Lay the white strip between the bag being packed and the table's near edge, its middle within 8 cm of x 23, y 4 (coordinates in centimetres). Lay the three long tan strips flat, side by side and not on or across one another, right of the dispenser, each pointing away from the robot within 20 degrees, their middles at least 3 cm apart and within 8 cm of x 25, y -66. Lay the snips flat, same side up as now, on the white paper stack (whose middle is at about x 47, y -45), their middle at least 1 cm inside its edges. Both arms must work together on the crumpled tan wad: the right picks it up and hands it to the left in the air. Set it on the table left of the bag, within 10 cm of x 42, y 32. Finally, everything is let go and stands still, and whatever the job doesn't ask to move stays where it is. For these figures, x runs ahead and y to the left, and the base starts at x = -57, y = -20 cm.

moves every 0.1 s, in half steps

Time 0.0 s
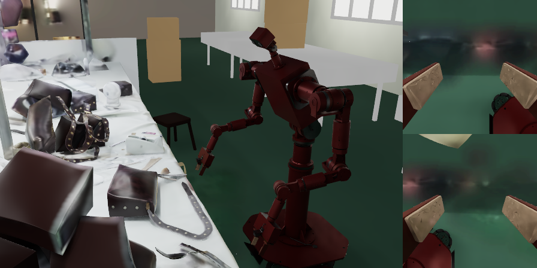C520 R496774809459590487470501595074e592694844 L563776613462591485470503595074e658693640 E500548

L494496500e497500497 B500500498
R503500505 L470482501503500505500e485502489
R501500504 L442464505506502508500e471504478
L418446508509502511500e456504467
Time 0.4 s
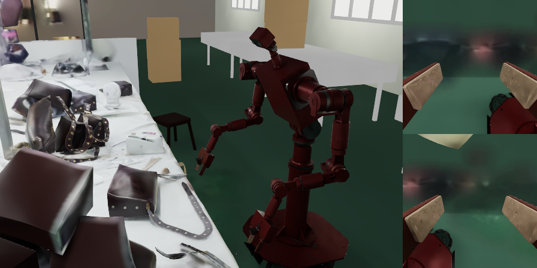C520 R496774809459590486470501595074e592694844 L556772614459591489471499596074e654693637 E500548

L400430510510504514500e444502459
L388414517512506514500e434500450
L381398525514510515500e424494442
L381382532514514515500e415486437
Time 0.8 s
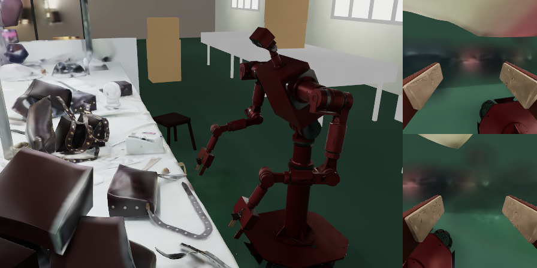C520 R496774809459590486470501595074e592694844 L532753619451587501477487596074e640692626 E500548

L387368538513516512500e410476432
L401360546512522510500e405466428
L419356552510526507500e405456428
L441356555507528504500e408444427
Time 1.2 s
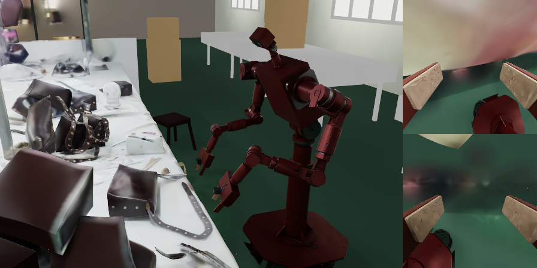C520 R496774809459590486470501595074e592694844 L513724630448583517495477597074e620684611 E500548

L465360552504530501500e412432426
L487370546499532496500e417422430
L509380538494532492500e424414434
L529392528491530489500e434406435
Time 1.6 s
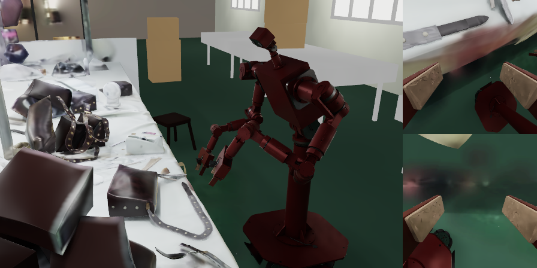C520 R496774809459590486470501595074e592694844 L513698640458586528518478596074e603667596 E500548

L548404515488528486500e447402441
L560416502482528484500e456400446
L568428490480524483500e467400452
L572438477479520481500e478404457
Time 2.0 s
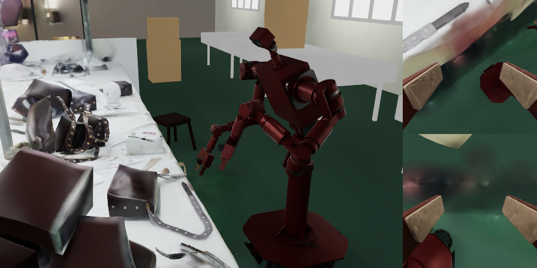C520 R496774809459590486470501595074e592694844 L527681640476594523534486593074e594647585 E500548

L575444469479518481500e484408464
L574448465479514481500e493416468
L571456461478512483500e498424474
L564462463481510486500e505434478
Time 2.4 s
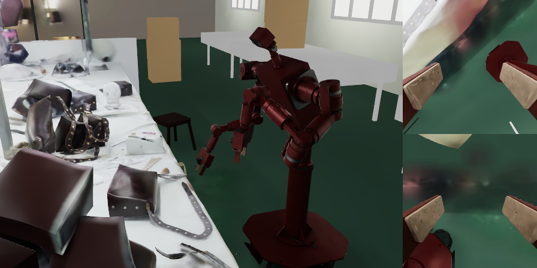C520 R496774809459590486470501595074e592694844 L543671633492599509544495590074e592630579 E500548

L554466467485506487500e505446483
L544472472487504488500e506456487
L534480479490502491500e505468491
L518488489e506484494
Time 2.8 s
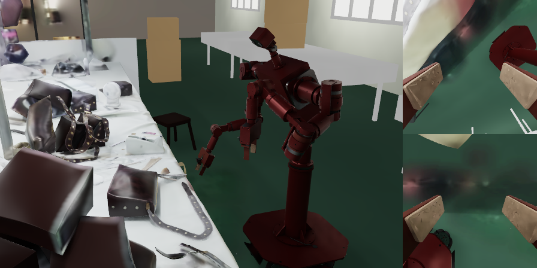C520 R496774809459590486470501595074e592694844 L552667627500600501546499589074e593621577 E500548

L505496497e503494497
hold
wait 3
R501500504e501500503
R499498516e500498513
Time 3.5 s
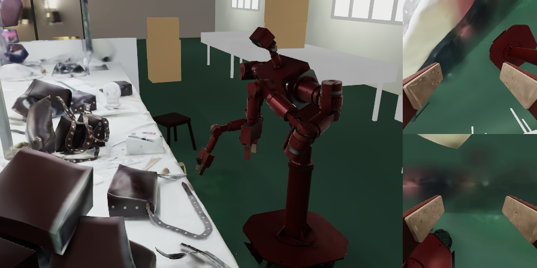C520 R496774810459590487470501596074e592693845 L553666627500600500546500589074e594621576 E500548

R497498535502502501500e499496525
R496496553e499492535
R493494569504502501500e500488548
R490490585506504502500e498484558
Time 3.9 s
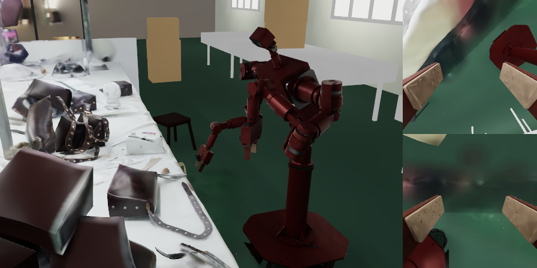C520 R495773823458590489472498596074e592691854 L553666627500600500546500589074e594621576 E500548

R490482598506502502500e497478568
R489474608508502502500e497470577
R486466617508502502500e497462583
R484456623507502504500e495454589
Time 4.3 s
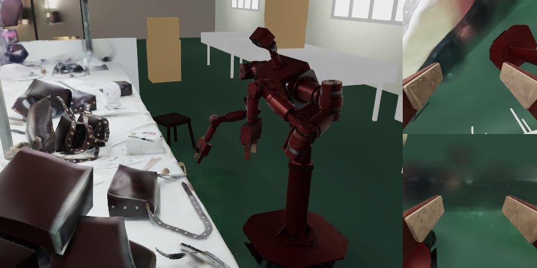C520 R492768844457590494474494596074e591686868 L553666627500600500546500589074e594621576 E500548

R481444626509502505500e494442592
R477432627509500505500e489432595
R474418624509498505500e485420594
R470406616509496505500e482410591
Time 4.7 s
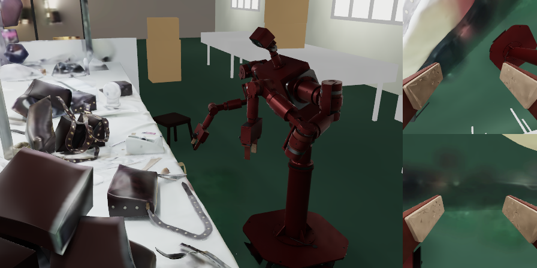C520 R487750874453588500474486596074e588668891 L553666627500600500546500589074e594621576 E500548

R466394607509496505500e479398588
R462384595511494506500e474388582
R458374579511490506500e469378572
R456368560509488505500e464368562
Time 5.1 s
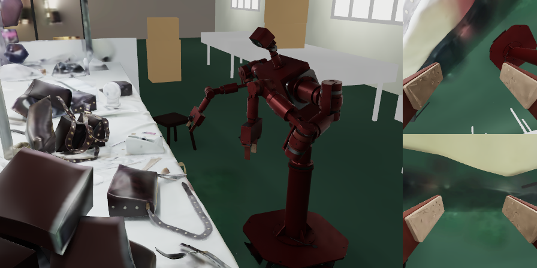C520 R478724893449586503470479593074e582644907 L553666627500600500546500589074e594621576 E500548

R454364538510486503500e457362549
R453362515510484503500e449358534
R452364493508484500500e446354519
R453370470509482499500e439354502
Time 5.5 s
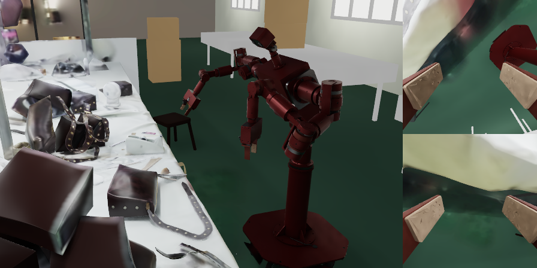C520 R468695895447585502459472587074e572614914 L553666627500600500546500589074e593621576 E500548

R454372448508480500500e433344485
R463392425508478494500e430354470
R465400410506478494500e429366453
R473416391505476491500e429374438
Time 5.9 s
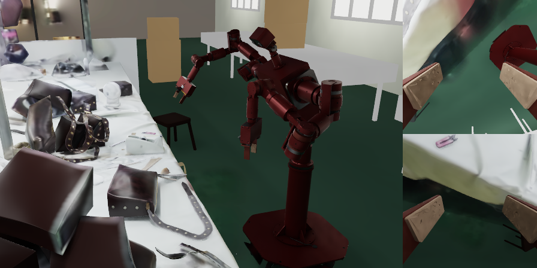C520 R460671877450587498445470578074e557583906 L552666627500600500546500589074e593621576 E500548

R483430380507476490500e428384423
R494446370506478487500e429394411
R505462363505478485500e432408401
R514476360507478485500e437420394
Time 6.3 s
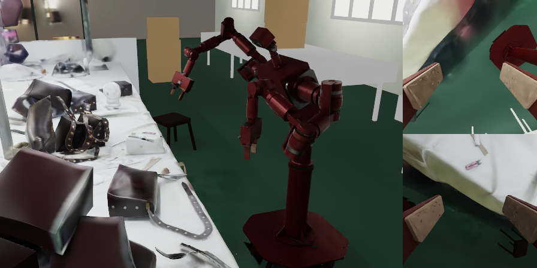C520 R459660849460591494430473566074e542561887 L552666627500600500546500589074e593621576 E500548

R525488361507478485500e442432390
R536502365505480483500e448444385
R545512369506482481500e453456383
R551518376506484481500e459466384
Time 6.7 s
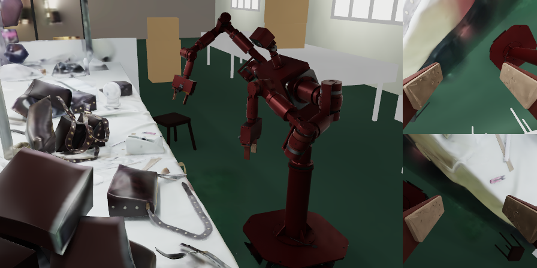C520 R467660819473596493418481554074e532549863 L552666627500600500546500589074e593621576 E500548

R559524386506486481500e466476387
R563530398507486483500e473484393
R565532407507486483500e479492399
R564532417505488483500e484496405
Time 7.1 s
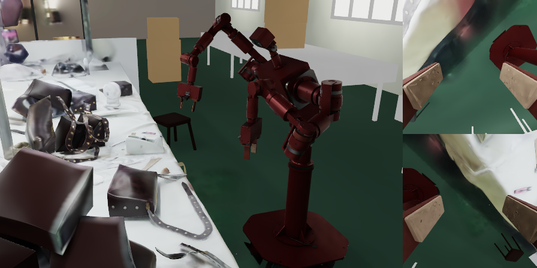C520 R481666797487599495411490545074e526546840 L552666627500600500546500589074e593621576 E500548

R562532429505490485500e489500415
R558530441506492487500e494504425
R555528452505494489500e497504436
R546524460503494490500e500506448
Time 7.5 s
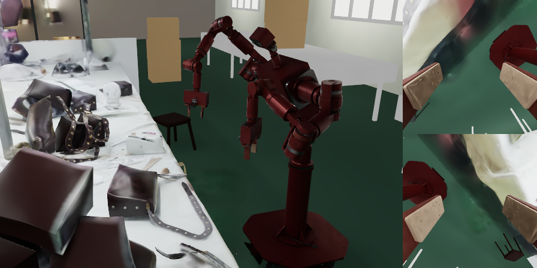C520 R493673785496600498408497539074e524547824 L552666627500600500546500589074e593621576 E500548

R537518470502496492500e500506460
R527512481e501504471
R516508490503498499500e501502484
R506504495e498502493
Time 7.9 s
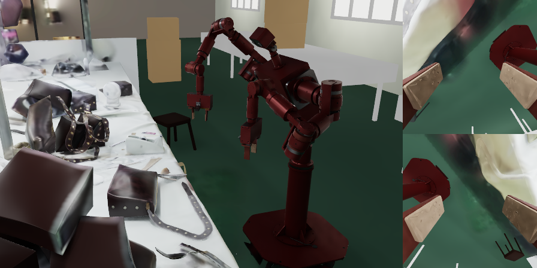C520 R498675781499600500407499537074e524547819 L552666627500600500546500589074e593621576 E500548

R500500500
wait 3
B504502500
B509504500
B513506500
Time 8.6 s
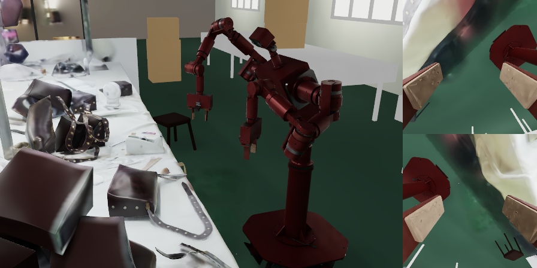C520 R498675781499600500407499537074e523547818 L552666627500600500546500589074e592621576 E500548

B516508500
B517509500
B517509500
B517509500
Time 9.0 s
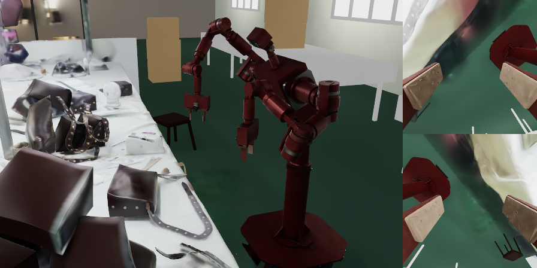C520 R494675777499600500407499537074e520547815 L548666623500600500546500589074e589621573 E500548

B517509500
B517509500
B517509500
B517509500
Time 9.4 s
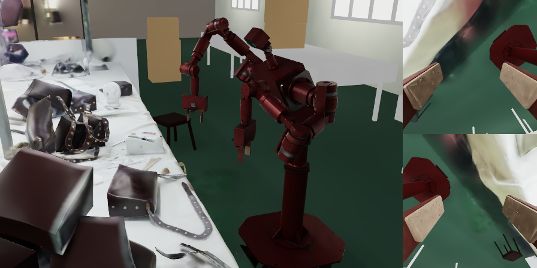C520 R491675774499600500407499537074e516547812 L545666620500600500546500589074e585621569 E500548

B517509500
B517509500
B517509500
B516509500
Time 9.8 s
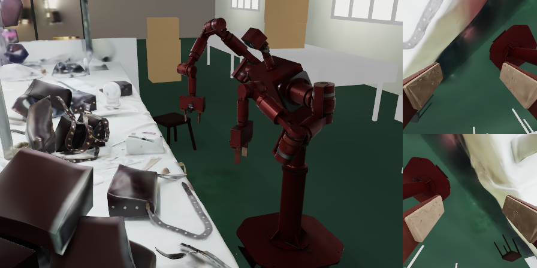C520 R487675771499600500407499537074e513547809 L541666617500600500546500589074e582621566 E500548

B516509500
B516509500
B517509500
B517510500
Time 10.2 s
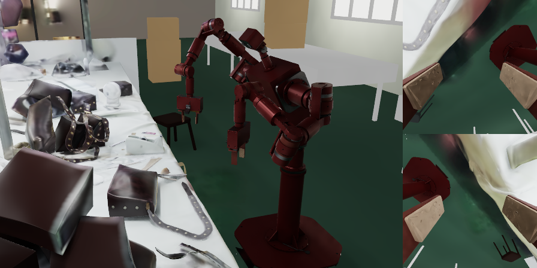C520 R484675768499600500407499537074e509547805 L538666613500600500546500589074e579621563 E500548

B517510500
B517510500
B517509500
B517509500
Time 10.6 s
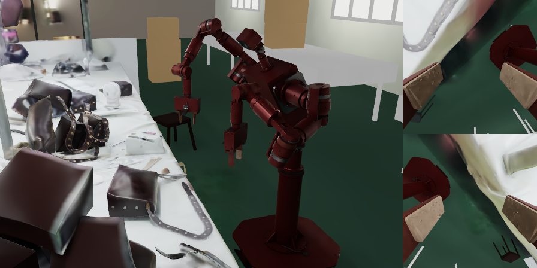C520 R481675764499600500407499537074e506547802 L535666610500600500546500589074e575621560 E500548

B517509500
B517509500
B517509500
B517509500
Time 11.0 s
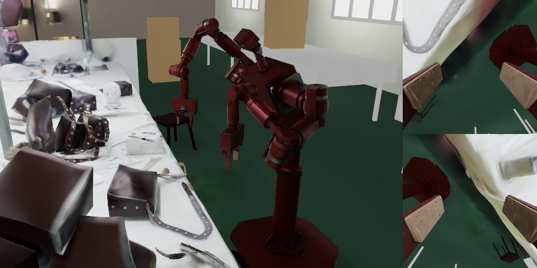C520 R477675761499600500407499537074e502547798 L531666607500600500546500589074e571621556 E500548

B517509500
B517509500
B517509500
B517509500
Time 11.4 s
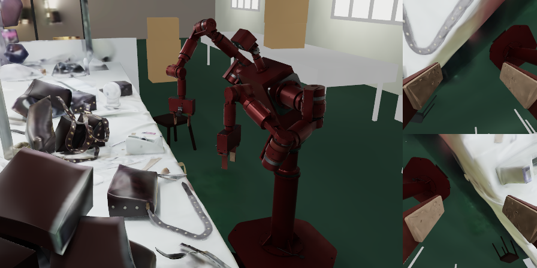C520 R473675757499600500407499537074e499547795 L527666603500600500546500589074e568621552 E500548

B517509500
B517509500
B517509500
B516509500
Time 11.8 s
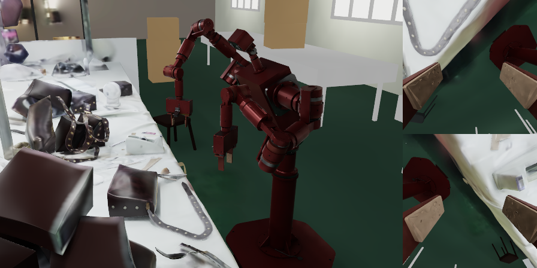C520 R469675754499600500407499537074e495547791 L523666600500600500546500589074e564621549 E500548

B516509500
B516509500
B517509500
B517509500
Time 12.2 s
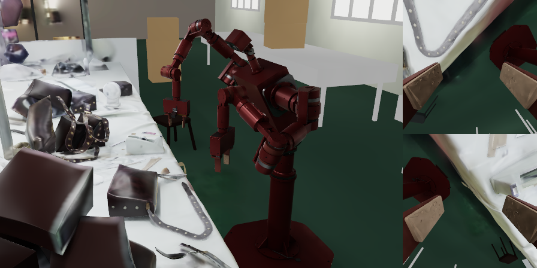C520 R466675751499600500407499537074e492547788 L520666597500600500546500589074e561621546 E500548

B517509500
B517509500
B517510500
B517510500
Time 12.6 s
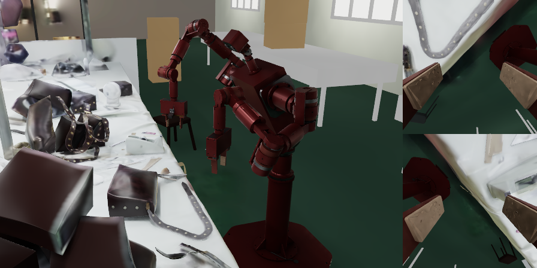C520 R463675748499600500407499537074e489547785 L517666594500600500546500589074e558621543 E500548

B517510500
B517509500
B517509500
B517509500
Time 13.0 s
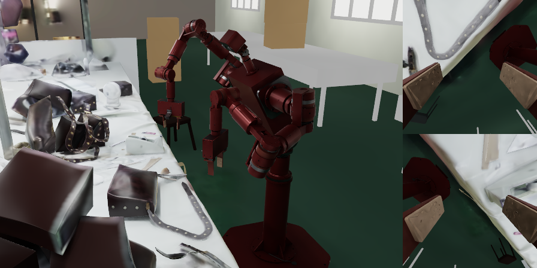C520 R459675744499600500407499537074e485547781 L513666590500600500546500589074e554621539 E500548

B517509500
B517509500
B517509500
B517509500
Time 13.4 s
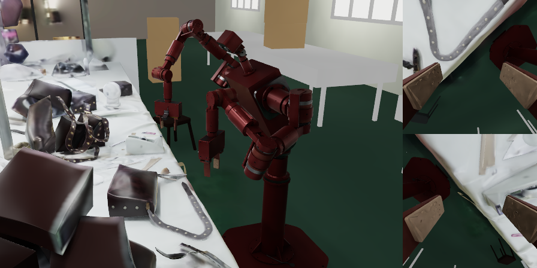C520 R455675741499600500407499537074e481547778 L510666586500600500546500589074e550621536 E500548

B517509500
B517509500
B517509500
B516509500
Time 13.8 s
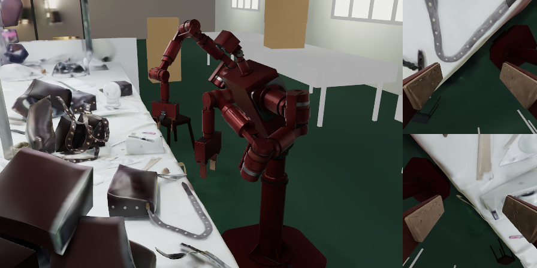C520 R452675737499600500407499537074e478547775 L506666583500600500546500589074e547621532 E500548

B516509500
B516509500
B517509500
B517509500
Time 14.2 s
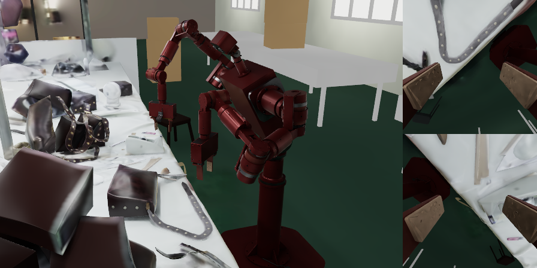C520 R449675734499600500407499537074e474547771 L503666580500600500546500589074e543621529 E500548

B517509501
B517509500
B517509500
B517509500
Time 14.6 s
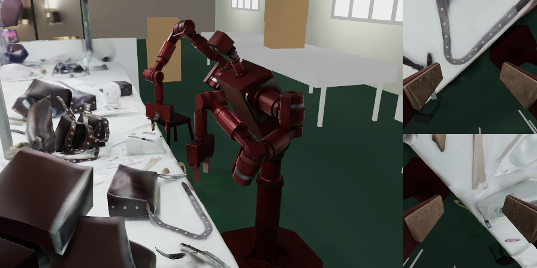C520 R445675731499600500407499537074e471547768 L499666577500600500546500589074e540621526 E500548

B517509500
B517510500
B517510500
B517509500
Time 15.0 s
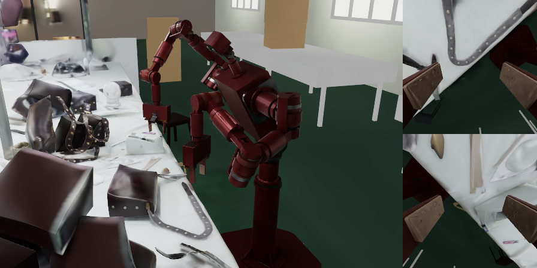C520 R441675727499600500407499537074e467547765 L496666573500600500546500589074e536621522 E500548

B517509500
B517509500
B517509500
B517509500
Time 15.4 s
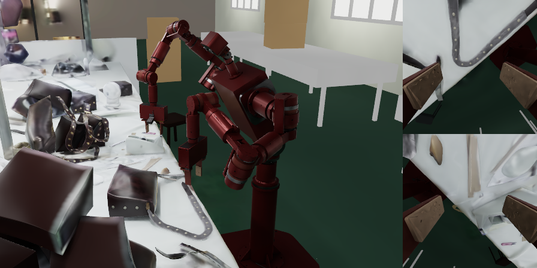C520 R438675724499600500407499537074e464547761 L492666570500600500546500589074e533621519 E500548

B517509500
B517509500
B517509500
B512507500
